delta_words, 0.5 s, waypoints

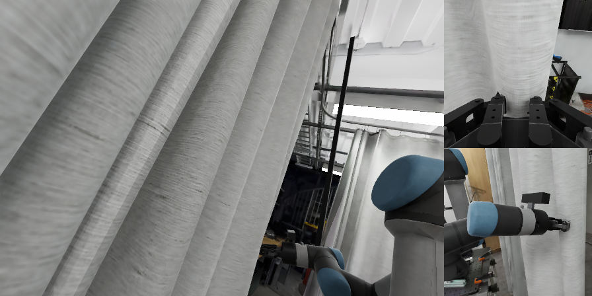R 208 156 789, -89 34 31, 32 -4 95, 23. Camera 473, -9 -21 97, 91 -40 0

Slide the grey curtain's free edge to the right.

R left 20 down 1 near 31 tipaway 0 close 23
